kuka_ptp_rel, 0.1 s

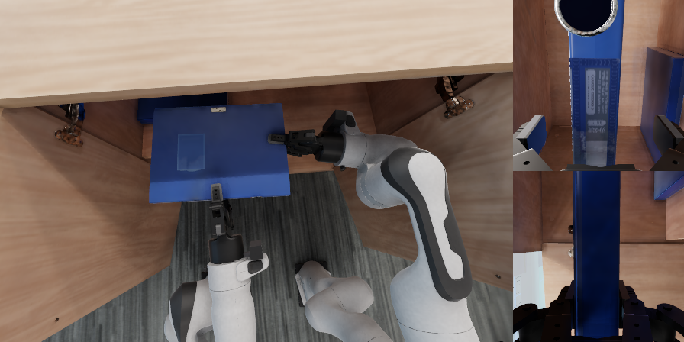R joints 20 -18 -18 -115 86 104 -53, 510 -32 687, 18 98 0, 0 0 -100, 27. L joints 17 -68 -32 -154 -11 179 26, 401 109 685, 100 7 -1, -1 -1 -100, 85. Camera 338 31 1148, 21 -2 -98, -7 -100 1

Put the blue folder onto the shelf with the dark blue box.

R: GRIP(0.0)
L: PTP_REL {A1 0.03, A2 0.09, A3 -0.01, A4 0.08, A5 -0.03, A6 0.02, A7 0.03}
L: GRIP(84.6)
